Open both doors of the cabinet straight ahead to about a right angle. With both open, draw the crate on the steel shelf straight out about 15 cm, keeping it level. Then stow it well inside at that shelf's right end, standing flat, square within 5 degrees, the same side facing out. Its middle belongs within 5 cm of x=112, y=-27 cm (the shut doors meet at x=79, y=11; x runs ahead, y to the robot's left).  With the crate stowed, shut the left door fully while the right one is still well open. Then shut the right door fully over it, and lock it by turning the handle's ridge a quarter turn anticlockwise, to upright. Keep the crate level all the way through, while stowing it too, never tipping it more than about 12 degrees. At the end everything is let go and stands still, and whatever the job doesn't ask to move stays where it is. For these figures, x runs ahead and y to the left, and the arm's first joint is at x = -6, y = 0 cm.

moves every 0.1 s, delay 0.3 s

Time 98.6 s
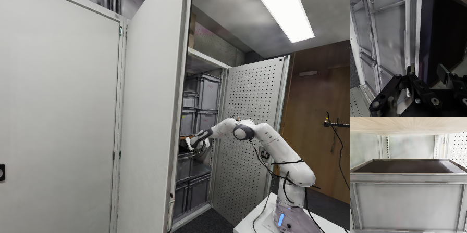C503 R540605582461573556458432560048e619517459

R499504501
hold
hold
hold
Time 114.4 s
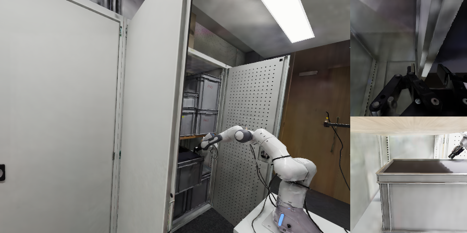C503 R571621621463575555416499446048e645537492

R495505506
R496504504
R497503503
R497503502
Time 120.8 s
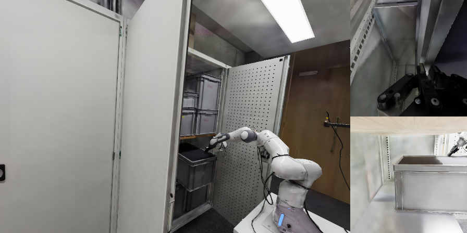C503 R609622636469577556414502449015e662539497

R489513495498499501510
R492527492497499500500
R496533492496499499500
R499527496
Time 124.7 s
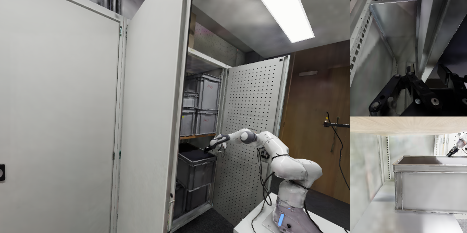C503 R608624638466574558414500450050e663543498

R502503499499500500460
R502503499499500500460
R502503499499500499460
R503504498499500499463
R503504498499500499472
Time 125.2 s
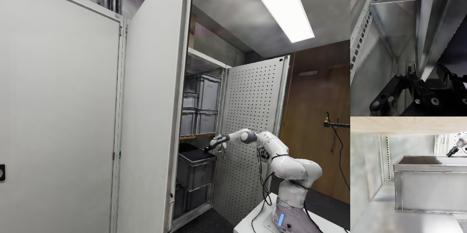C503 R608623639466574558414500450042e663543498

R502503498499500499482
R503503498499500499485
R503503498499500499485
R503503498499500499485
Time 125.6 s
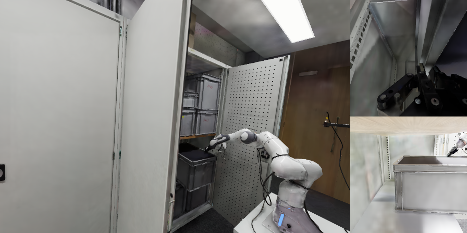C503 R608623639466574558414500449016e663543498

R503503498
R503503498
R503503498
R503503498
R503497498
R503491498
R503487498
R503483498
R503483498
R503483498
R503483498
R503483498
R503483498
R503483499
R503484500
R502484502
R500484503
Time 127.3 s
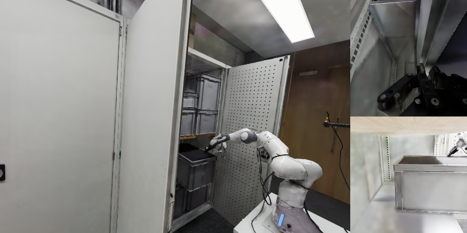C503 R608623638466575557414500449016e663542498

R499484505502502501490
R499491507502502502490
R500498508502502502490
R505500510502502502490
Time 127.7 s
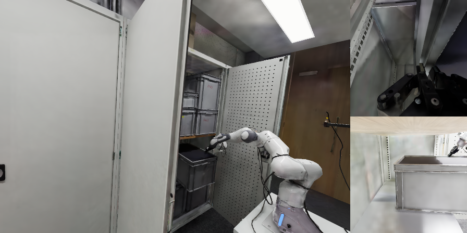C503 R610623637467576555414500448016e663540498

R509500512502501502490
R516499516502501502490
R521498520503501502490
R524497523503500502490
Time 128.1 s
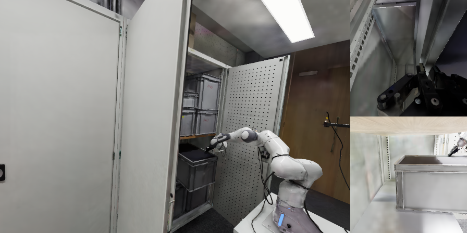C503 R610623637467576556414500449016e664540498

R525497526503500502490
R525497527504499503490
R523497529504499503490
R522497530505499503490
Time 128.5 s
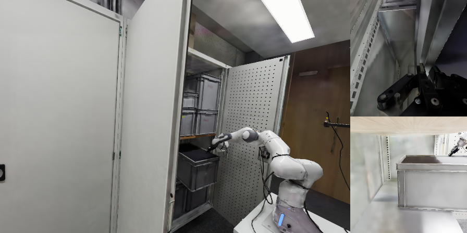C503 R617623638468577555414500450016e666540498

R522497531505500504490
R522497531505500504490
R522497532504500504490
R520497531505500504490
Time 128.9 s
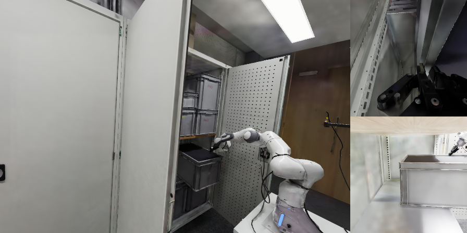C503 R625623641468578554414501449016e670542499

R518497529505500504490
R513497526505501504490
R508497524505501504490
R504497521505501504490
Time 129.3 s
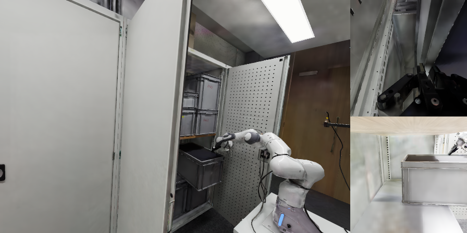C503 R632623644468578553415501448016e673545500

R501497519505501504490
R500497518505501504490
R500497517505501504490
R500497517505501504490
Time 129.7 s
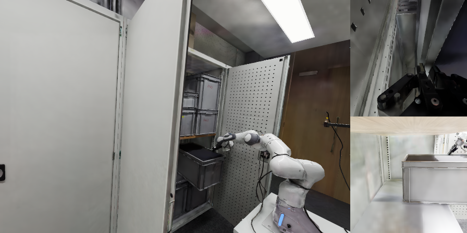C503 R635623646468578553415501447016e673548500

R499497516505502504490
R500497514504502504490
R500497512503502503490
R501497509502502503490
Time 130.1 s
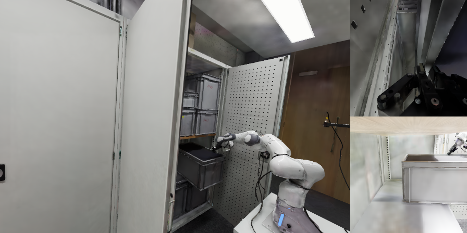C503 R635623648467577554415501447016e673550500

R501497507502502502490
R501498504
R502498502
R502498501
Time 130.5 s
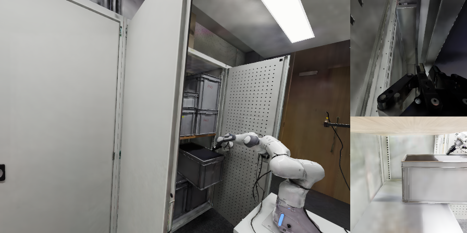C503 R635623650465575556415500447016e673553501

R502498501
R502498501
R502498501
R502498501
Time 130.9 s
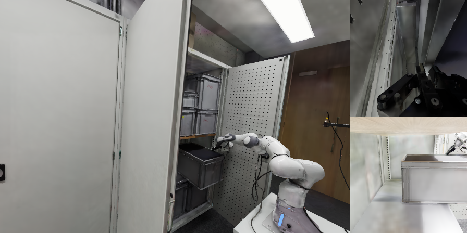C503 R635623651465574557415500448016e673555501

R502498501
R502498501
R502498500
R502498500
R502498500500501499524
R502498500500501499524
R501498500500500499524
R500511492496497497516
R499524487494495496507
R498528485494495496500
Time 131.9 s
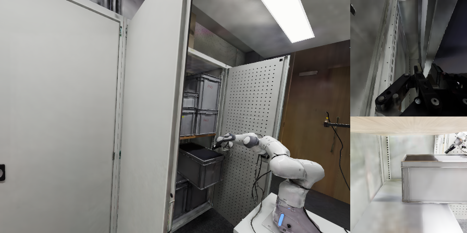C503 R635618654466571561413500452029e672554501

R497523487495496497500
R497515491497496498500
R498507495498497499500
hold
